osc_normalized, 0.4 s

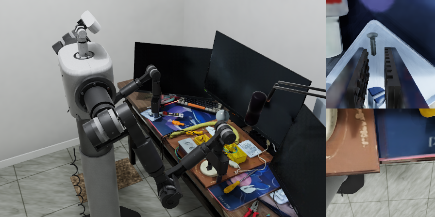R 471 -416 97, -2 0 -100, 2 -100 0, 80. L 428 240 18, 0 -1 -100, -50 -87 1, 11. Camera -205 -1456 1307, 31 77 -56, 93 -37 0

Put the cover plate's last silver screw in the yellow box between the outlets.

[0.000, 0.000, 0.000, 0.000, 0.000, 0.000, -1.00, 0.021, -0.011, 0.007, -0.003, 0.001, 0.001, 0.73]
